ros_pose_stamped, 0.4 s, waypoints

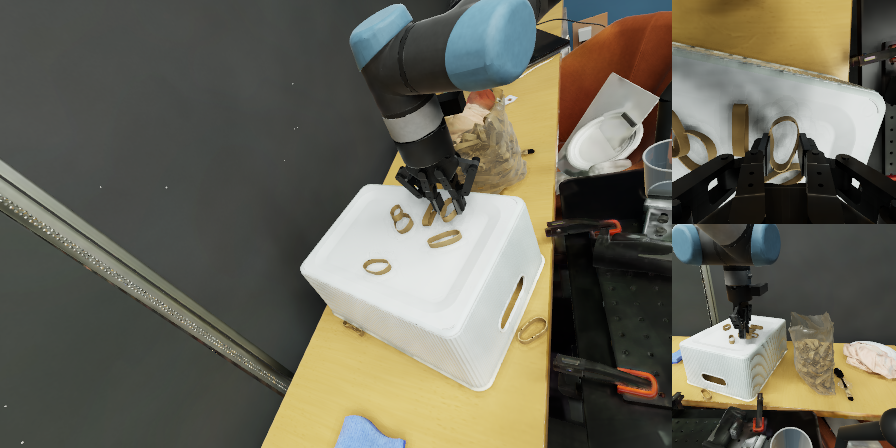R 549 21 194, -1 0 -100, -99 -12 1, 24. Camera 295 380 577, 70 -43 -57, -71 -52 -48
pose: {position: {x: 0.5486, y: 0.0205, z: 0.1940}, orientation: {x: 0.748, y: -0.663, z: -0.004, w: 0.003}}
gripper: {position: 0.0240}

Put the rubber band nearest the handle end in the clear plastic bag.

pose: {position: {x: 0.5773, y: -0.0825, z: 0.2893}, orientation: {x: 0.770, y: -0.638, z: -0.002, w: 0.002}}
gripper: {position: 0.0215}
